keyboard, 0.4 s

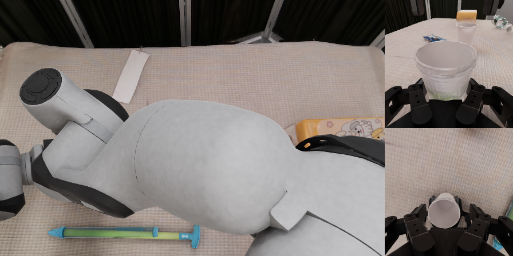R -236 711 220, 0 100 0, 27 0 -96, 70. L -256 814 224, 90 34 25, 27 0 -96, 55. Camera 852, 0 93 36, 100 0 0

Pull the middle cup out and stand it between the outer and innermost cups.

R> a23 f13
